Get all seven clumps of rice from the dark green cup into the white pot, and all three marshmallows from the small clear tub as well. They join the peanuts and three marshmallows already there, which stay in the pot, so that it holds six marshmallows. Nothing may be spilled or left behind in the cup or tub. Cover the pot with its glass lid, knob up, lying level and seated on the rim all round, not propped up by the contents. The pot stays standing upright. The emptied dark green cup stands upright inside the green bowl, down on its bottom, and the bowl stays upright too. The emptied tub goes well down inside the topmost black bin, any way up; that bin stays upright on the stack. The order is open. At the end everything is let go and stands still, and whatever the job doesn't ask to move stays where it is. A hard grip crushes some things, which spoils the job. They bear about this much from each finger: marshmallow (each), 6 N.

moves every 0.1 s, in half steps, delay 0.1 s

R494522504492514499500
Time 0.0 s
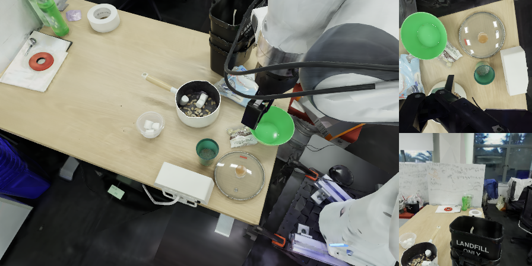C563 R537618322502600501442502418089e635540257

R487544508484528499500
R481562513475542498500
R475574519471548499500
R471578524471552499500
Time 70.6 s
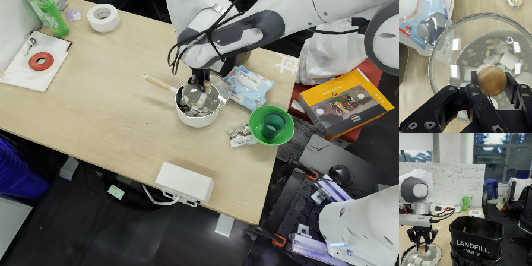C563 R508679386518598494461502408037e582560326

R441520466501494511490
R442520465501494509490
R442520465501494509490
R442520465501494509490
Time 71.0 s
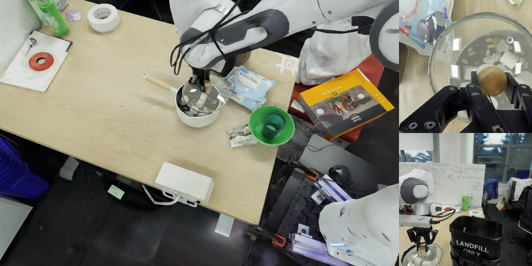C563 R508679386516598494461501408037e583560327

R442520465501494509490
R442520465501494509490
R500500500500500500490
hold
R497500497
R482500484
R469498473501484504490
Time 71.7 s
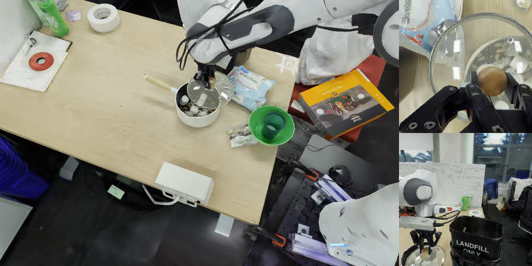C563 R513679390516598494457501410037e585559327

R464496467499476508490
R466498468499478510490
R471500474499484510490
R472502476499488508490
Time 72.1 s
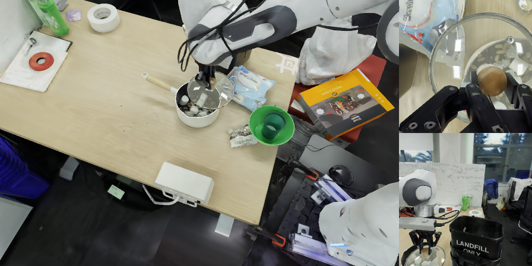C563 R512679390516599494462501408037e586559327

R469506478500490506490
R467512477500490506490
R466518476500490506490
R466518476500490506490
R466518476500490506490e505514516
R466518476500490506490e505514516
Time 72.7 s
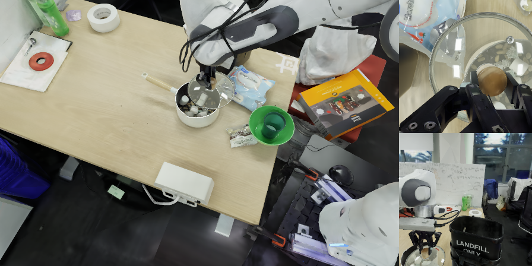C563 R513679390515599495463501407037e587559327

R466518476498492506490
R466518476498494506490
R464518476498494506490
R465518478498496506490
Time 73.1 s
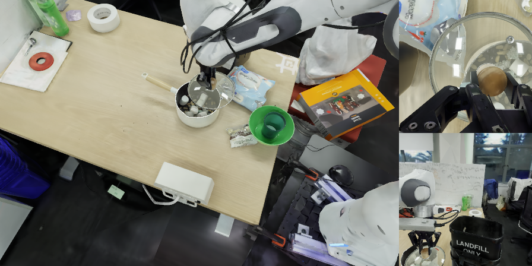C563 R513679389515599496465501406037e588559328

R467518479498496506490
R467518479496498505490
R467518479496498505490
R464498476
R463478471495498503490
R455468464
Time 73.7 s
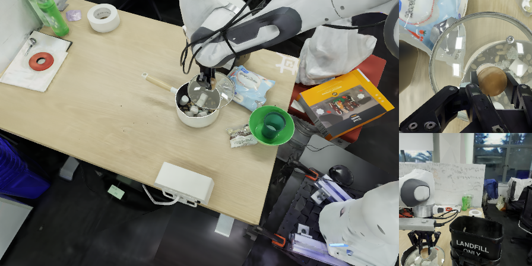C563 R512679389515599496466502406037e588559328

R449456463496498499490
R440458458495500496490
R433460460495502496490
R431464465
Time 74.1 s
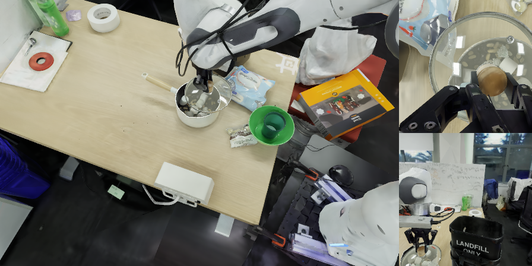C563 R510678385516599495468501405037e587559327

R433470468497502497490
R436476471
R440480477
R445482480
